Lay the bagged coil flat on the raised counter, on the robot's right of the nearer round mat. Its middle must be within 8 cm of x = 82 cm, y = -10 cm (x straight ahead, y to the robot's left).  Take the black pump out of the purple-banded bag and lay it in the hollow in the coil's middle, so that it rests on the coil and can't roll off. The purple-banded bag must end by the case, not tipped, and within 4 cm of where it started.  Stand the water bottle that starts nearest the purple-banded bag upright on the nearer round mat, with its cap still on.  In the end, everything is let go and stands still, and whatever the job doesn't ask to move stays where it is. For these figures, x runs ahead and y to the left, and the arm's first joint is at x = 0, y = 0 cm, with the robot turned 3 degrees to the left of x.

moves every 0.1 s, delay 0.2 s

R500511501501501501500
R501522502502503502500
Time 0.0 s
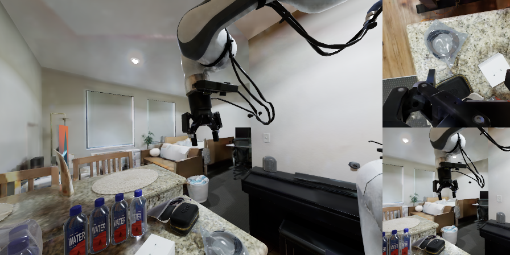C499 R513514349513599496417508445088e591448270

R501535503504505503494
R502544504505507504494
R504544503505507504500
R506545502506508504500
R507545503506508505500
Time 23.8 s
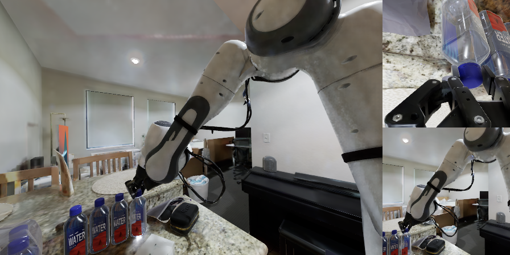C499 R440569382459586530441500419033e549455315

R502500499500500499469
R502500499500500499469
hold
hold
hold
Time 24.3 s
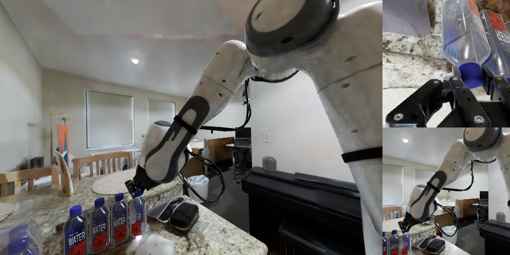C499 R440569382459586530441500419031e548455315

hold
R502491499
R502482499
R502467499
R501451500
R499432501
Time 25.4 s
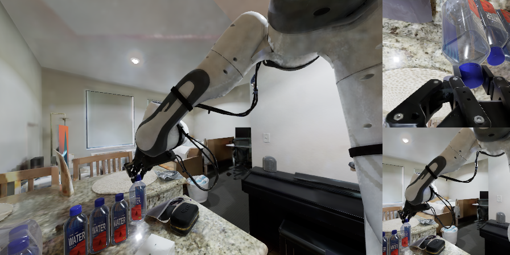C499 R441550382462588529439500421031e555450307

R499460502502497502490
R498474502502497502490
R498483503501497503490
R497486503501498503490
R497486503501498503490
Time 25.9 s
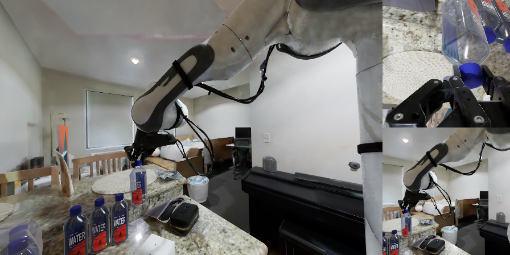C499 R441537381462588530439501421031e559448300

R497486503501498503490
R497487502501498502490
R498489502
R499493501
R500497500
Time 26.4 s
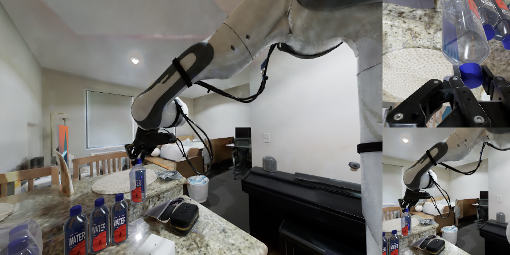C499 R441534382460587529440500420031e560447300

hold
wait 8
R493501508
R487500516
R477500528500501501490
R469500537501502500490
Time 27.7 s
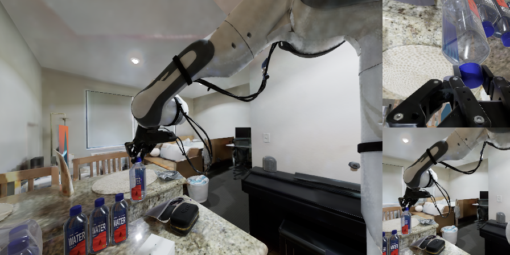C499 R441533382460587529441500420031e560448300

R468501539
R465502542
R463502543500503500490
R460502545500504501490
R468502534500504501490
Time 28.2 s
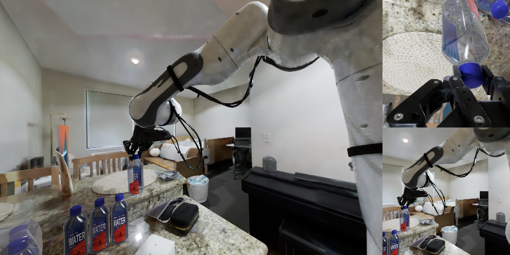C499 R433532392460587530441500420031e554451309

R466503533500504500490
R465504534500503500490
R461502538500503500490
R467503531501503500490
R466504533501504499490
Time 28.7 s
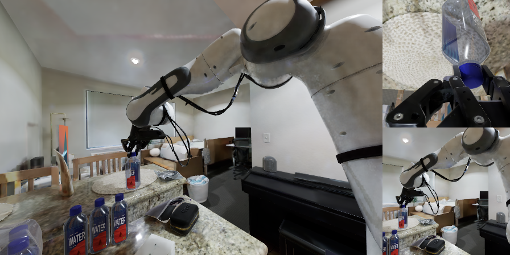C499 R424531405460587530439499421031e547458320

R464505535501504499490
R462504537501504499490
R467504532502504500490
R469510529502503500490
R472515525502503500490
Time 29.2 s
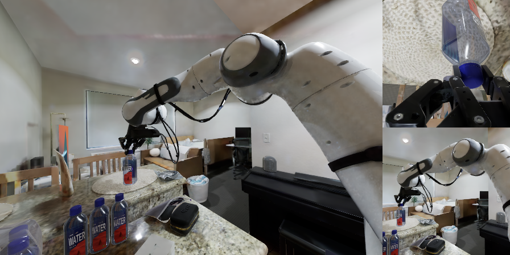C499 R415530415461587530438499422031e539467328

R475516523502503499490
R477516520502503499490
R479514517502503499490
R482514513503502499490
R485514509503502499490
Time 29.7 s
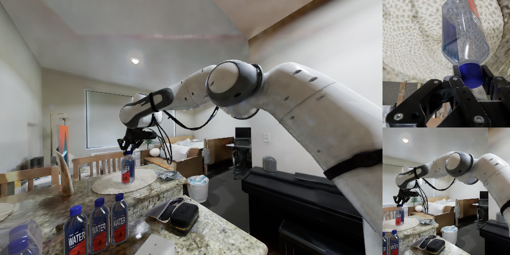C499 R409533423460587530436498423031e532477334

R488515507503502498490
R490515505503502498490
R491515504503502498490
R492512503503502498490
R492510503503502499490
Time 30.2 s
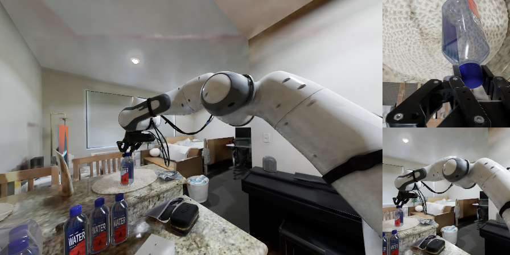C499 R407537426460587530436497423031e529482336

R493508502503502499528
R493507502503502499528
R493507502503502499528
R494510501502502498520
R495516499501502498511
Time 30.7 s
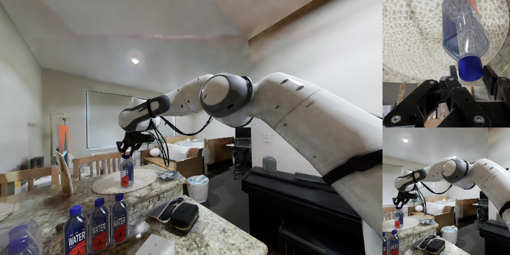C499 R406536426460586531436498423043e529483336

R496516500
R498512501
R500505502
R501500502
R501497501
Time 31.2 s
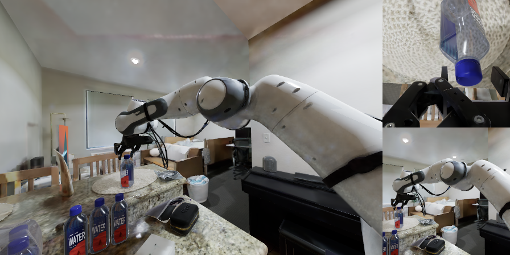C499 R404540426462587533435500424059e527484336

R501497500
hold
hold
hold
hold
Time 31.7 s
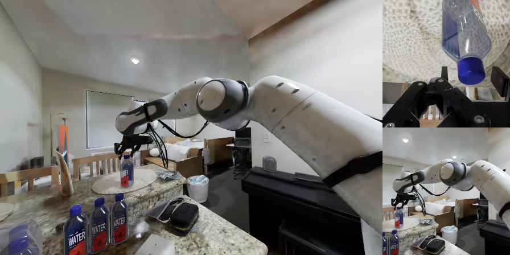C499 R404539427462586533434500425059e527484336

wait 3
R505490495
R510480491
R522467482499502501500
R533459473497505501500
R543472467494511502494
R549490463491517503494
R542504468492515502500
R543515470491517503500
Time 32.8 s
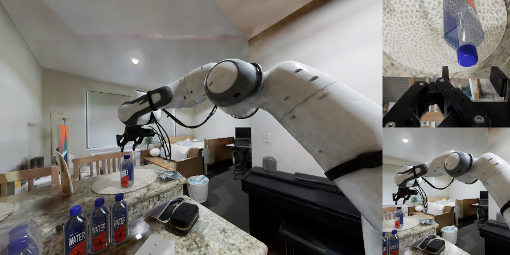C499 R410528423462586535429497429055e532475332

R545520472491519504500
R538516477493515504500
R540515476493517504492
R543515474492519505492
R536511477493516504494
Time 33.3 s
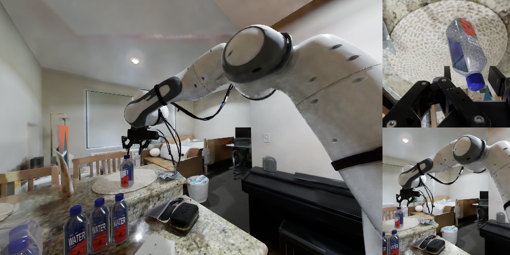C499 R422532415466587534416488446051e541463324

R538512475492517505500
R540513473492520505500
R533510477493516504500
R535511476493517505492
R537512474492519506492
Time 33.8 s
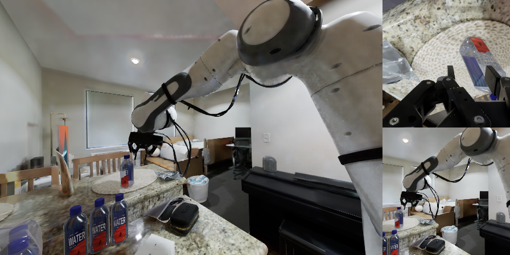C499 R434538409469589534407480468044e547457318

R531510478493516505495
R533512476493517505496
R535513475492519506500
R529511478494516505500
R531514477493517505500
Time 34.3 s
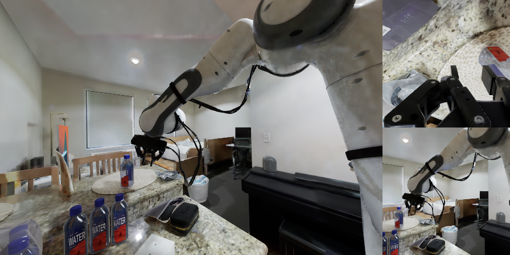C499 R445543402472590533404473491034e553452312

R532517475493518505500
R527514478494516505500
R529517477493517505491
R531520477493518506491
R527518479494516505494
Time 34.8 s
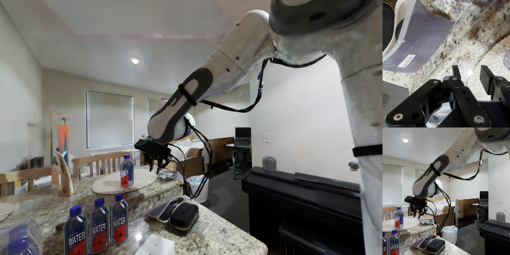C499 R456550396474591531406469514031e557450307

R528521479494516505496
R528523479493518506500
R526522480493517506500
R527525481493517506495
R527527481494517505495
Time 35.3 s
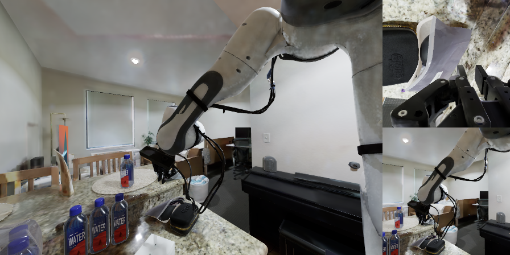C499 R466560390476593529413466536019e560448304

R527528482494517505500
R524526484495515505494
R521521487495513504494
R517516490496511504500
R513512493497510503500
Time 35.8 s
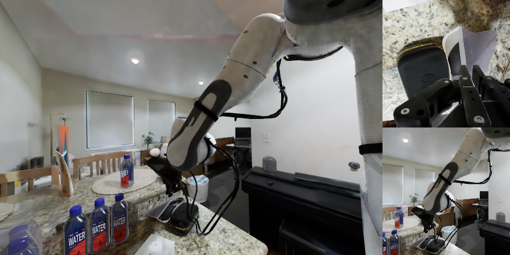C499 R475572383477594526424466555009e561448303

R510509495498508503500
R507506497498506502500
R506504498499505502500
R505504499499505502500
R505505498499505502500
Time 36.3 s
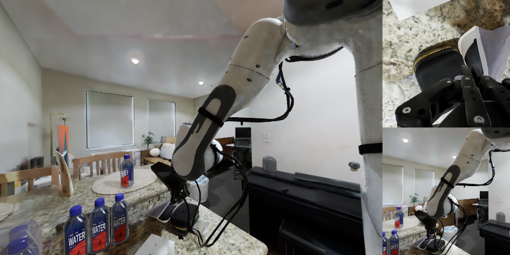C499 R480577381477594525431466564007e561448303

R505506498499504502500
R505506498499504502500
R504504500499503501500
R502502501
R500501502
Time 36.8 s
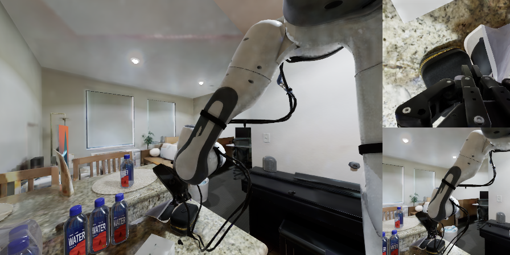C499 R482579379477594525434466567007e561448303

R499500502
R499500502
R499500502
R499500502
R499500502
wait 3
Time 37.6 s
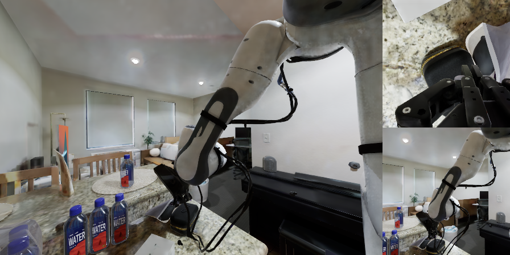C499 R483579379477594525436466569007e561448304

hold
R493507505
R488514509500498500500
R481523516500497500500
R475530522500496500500
R472530527500497499510
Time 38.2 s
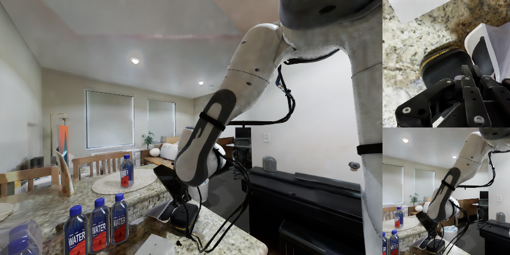C499 R481581380476594525436466569007e560449306

R472528530500497499510
R474523530501498499523
R475519527501498499515
R478516523501498499526
R480515519501498499517
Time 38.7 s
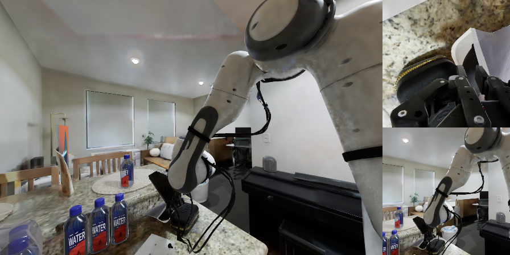C499 R473590388476594524435466568024e551455317

R484515514501498499510
R488517510
R492514507501498498500
R494513505501498498500
R495512504501498498500
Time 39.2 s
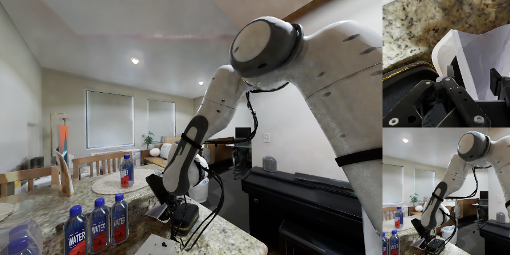C499 R468595394475594524435466568046e546460323

R495510504
R495510504
R495510504
R495510504
R495508503
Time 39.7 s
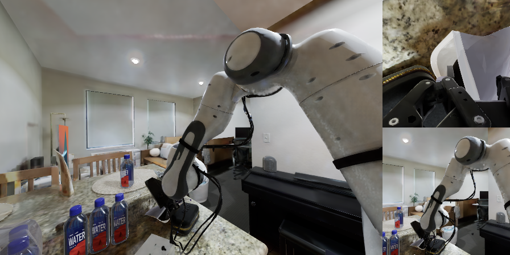C499 R467599395475594523435466568046e544462326

R496506502
R497505501
R498505501
R498505500
R498505500501499498460
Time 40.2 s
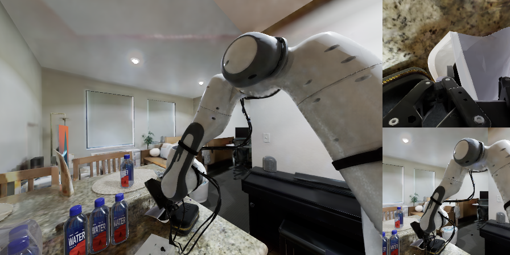C499 R466600396475594523435466568046e543463326

R499505500501499499460
R499504500500500499460
R499504499500500499461
R500504499500500500461
R500504499500500500461
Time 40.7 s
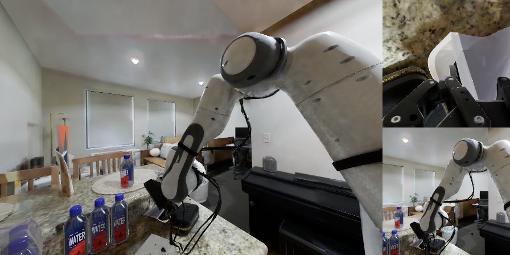C499 R466600396476594524434466566039e542464326

R500504499
R500504499
R500504499
R500504499
R500504499
R500504499
R500504499
R500504499
R500504499
R500504499
R500504499
R500504499
R500504499
R500504499
R500504499
R500504499
R500504499
R502497497
R504489495
R506480492
R508471490
R514458482496501501490
R520448474493502502490
R526438469490503504490
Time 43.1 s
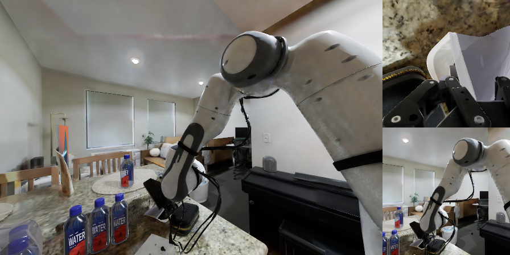C499 R465599396475594525434465566039e543463325

R532432466489503505490
R529424475488503505490
R524418484487502506490
R514430502490501505490
R505444516493500504490
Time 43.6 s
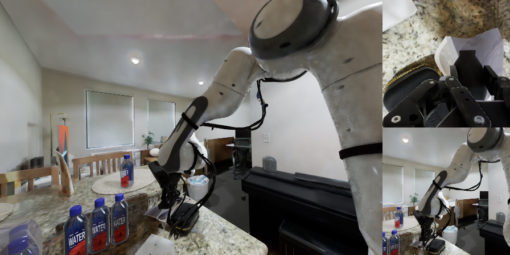C499 R470578390470595512443472577039e555453316

R497459526494499503490
R495475520495499503490
R491484526496498503490
R488489532497498502490
R486490539498498502490
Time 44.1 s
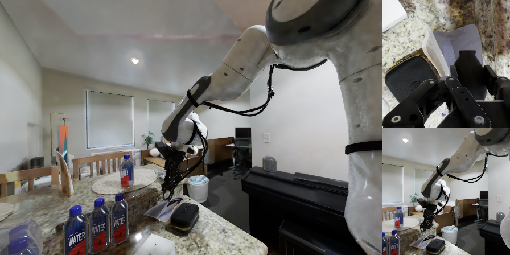C499 R471563397467594508446475580039e560450312

R489490534498497501490
R489490536
R488489538498498501490
R486487543
R488487535
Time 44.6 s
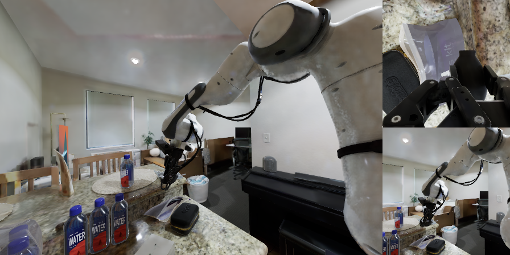C499 R467563410466594506446475581039e557455322

R487487537498500501490
R486487538
R484485542
R486486535
R485487536498500501490
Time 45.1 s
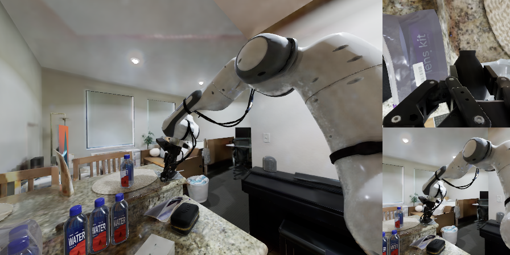C499 R463562425466594506447475581038e554462332

R484488538
R482487542498500501490
R484487534
R486496528
R488502522
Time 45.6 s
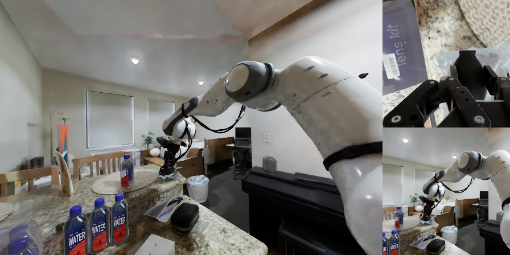C499 R460561439466594506448476582038e550471341

R489504517498500501490
R491503514
R492498511
R494496507
R496494504
